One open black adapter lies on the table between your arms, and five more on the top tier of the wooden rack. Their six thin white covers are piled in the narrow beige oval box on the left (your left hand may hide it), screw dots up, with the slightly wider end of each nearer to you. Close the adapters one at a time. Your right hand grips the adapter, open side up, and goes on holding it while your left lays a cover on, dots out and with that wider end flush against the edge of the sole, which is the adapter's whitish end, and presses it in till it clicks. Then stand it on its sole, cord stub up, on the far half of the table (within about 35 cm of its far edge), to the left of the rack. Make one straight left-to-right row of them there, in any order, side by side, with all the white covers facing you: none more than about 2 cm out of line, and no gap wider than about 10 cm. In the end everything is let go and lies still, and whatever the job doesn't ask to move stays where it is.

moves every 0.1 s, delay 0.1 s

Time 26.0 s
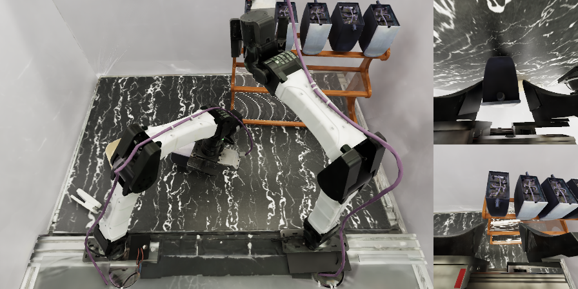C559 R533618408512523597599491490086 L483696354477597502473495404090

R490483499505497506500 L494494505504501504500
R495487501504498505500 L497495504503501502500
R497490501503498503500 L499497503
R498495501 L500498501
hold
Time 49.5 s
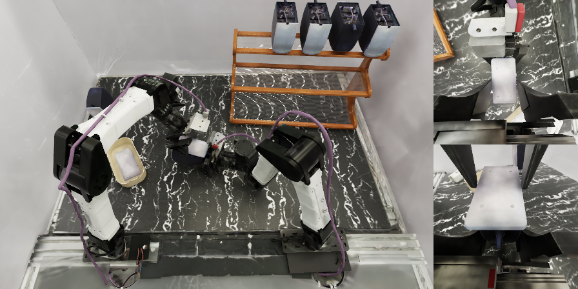C559 R483700357405511531531500595060 L482677356559578481469500405059

L499511503498499502490
L490522501496499501490
L482533499494499500490
L475541494492499505490
L469550491490499512490
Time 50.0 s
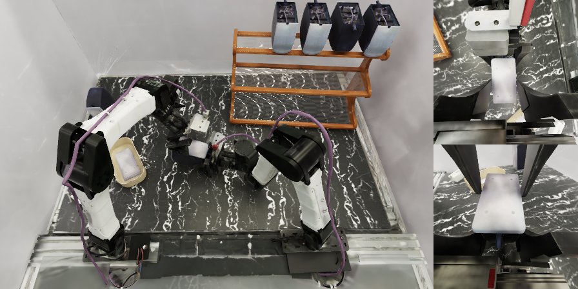C559 R483700357405511531531500595060 L482680357561576478469498405059

L463558487489499521490
L455566484488499528490
L456563485489499527490
L456561486489499527490
L469543490493499519490
L481526494496500510490
L492509498499500502490
L504493500502500495490
L502495501502500496490
L501496500502500497490
L501499499500500497490
L501502499
L501502499
L501502499
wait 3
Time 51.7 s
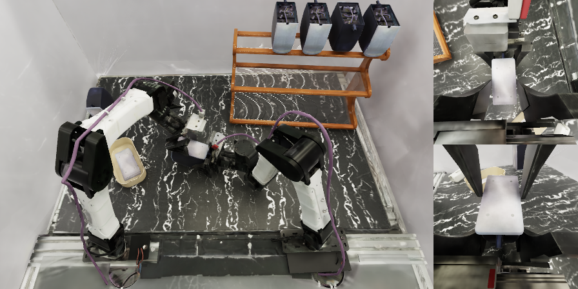C559 R483700357405511531531500595060 L482681357565573477468499405059

hold
L501502499
hold
hold
hold
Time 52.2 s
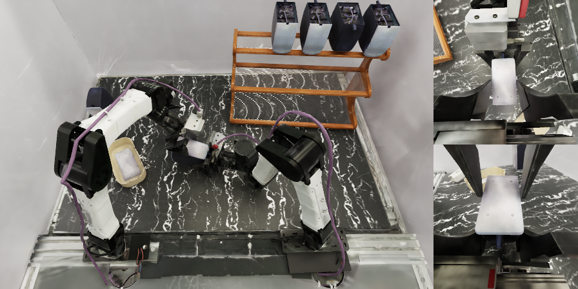C559 R483700357405511531531500595060 L482681357566571477468499405059

R500501499500500499527 L500502500500499501532
R500500499500500499527 L500502500500499501532
R500499500500500500524 L499501501500499501528
R495479506507500506500
R502472506508500506500 L497502499499499503500
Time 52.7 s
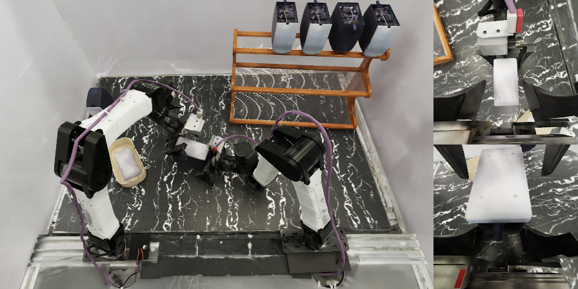C559 R485707354407521529531506595086 L483681357567571478468500405090

R512472503508500505500 L497504499498499504500
R531474494506498502500 L494508499499498510500
R545475488505497499500 L491511500500497515500
R556474486502496497500 L487514500503496524500
R559472486501495497500 L485514502506496530500
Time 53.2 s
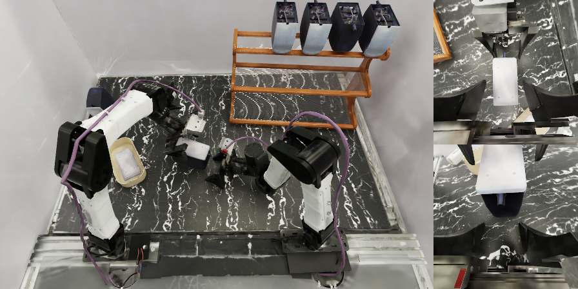C559 R497707350408527528531508595086 L482682357564574478469499405090

R558462499500500499500 L483513504509496536500
R557454510500506500500 L482509507512496539500
R551440524504512502500 L483505509513496540500
R547432530507516502500 L482506508513495540500
R543426535509518502500 L483507506512495540500
